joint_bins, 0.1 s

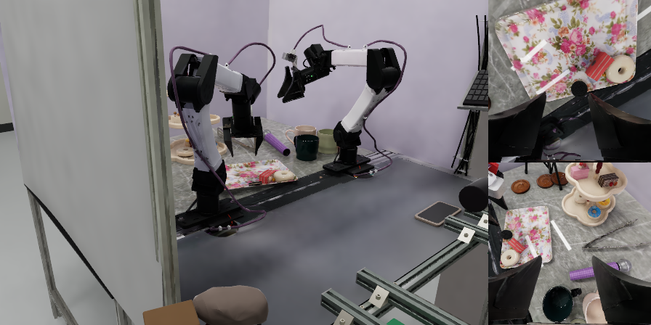R joints -8 57 51 -39 -61 -39, 251 -205 249, 47 81 -35, 86 -50 0, 87. L joints -64 72 51 -45 -10 -26, 130 75 123, 33 -30 -90, -59 -81 5, 70. Camera -881 879 583, 73 -58 -36, -62 -78 0

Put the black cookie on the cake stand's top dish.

128 128 128 128 128 128 255 124 128 124 130 130 125 208
